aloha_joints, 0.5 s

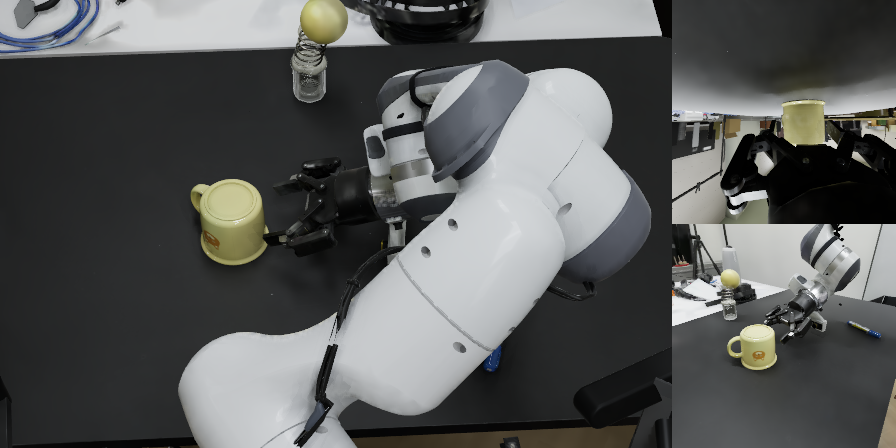R joints -58 55 40 -116 40 130 -142, 536 32 44, 13 89 -44, -99 15 1, 88. Camera -409 -29 1241, 61 -2 -79, -3 -100 0
[-1.018, 0.955, 0.694, -2.032, 0.702, 2.277, -2.475, 1.00]

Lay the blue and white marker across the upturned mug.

[-1.015, 0.418, 0.548, -2.328, 0.674, 2.365, -1.794, 1.00]
